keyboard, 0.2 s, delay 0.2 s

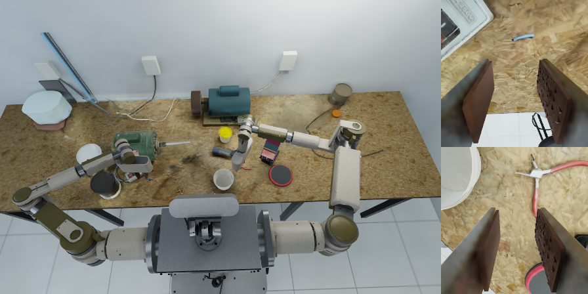R 84 1150 513, 1 100 3, 47 -3 88, 28. L -423 1179 461, 0 100 -8, 100 0 -2, 34. Camera 1272, -2 88 47, 100 2 0

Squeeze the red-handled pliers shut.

R> d12 f61 w21 k1 e2 j1
